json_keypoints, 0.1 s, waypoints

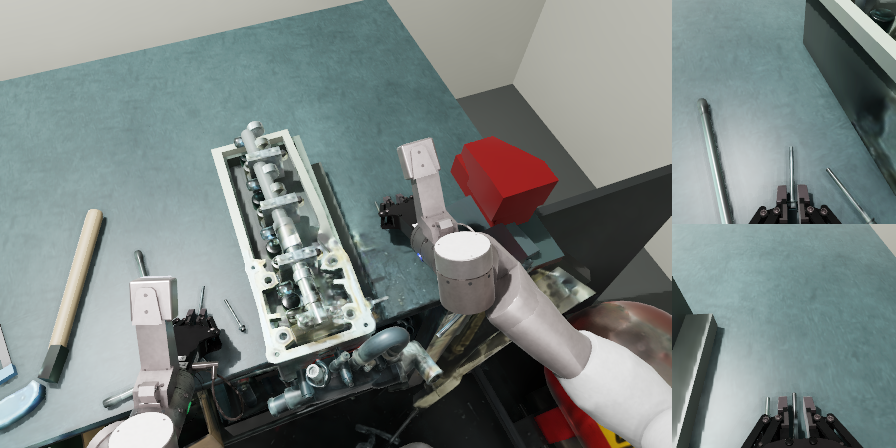R 526 -199 15, 83 -4 -56, -5 -100 0, 14. L 438 156 13, 78 -25 -57, -30 -95 0, 10. Camera 124 53 689, 50 -18 -85, -35 -94 0
{"right": {"points": [426.6, -193.6, 82.6, 526.8, -181.9, 15.3, 524.9, -216.1, 15.2]}, "left": {"points": [344.5, 185.4, 81.7, 434.0, 141.5, 13.2, 442.9, 169.7, 13.2]}}

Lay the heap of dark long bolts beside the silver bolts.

{"right": {"points": [426.9, -192.9, 92.9, 527.1, -178.2, 25.2, 524.6, -219.8, 25.3]}, "left": {"points": [344.2, 184.5, 91.6, 435.5, 146.1, 23.2, 441.4, 165.2, 23.2]}}
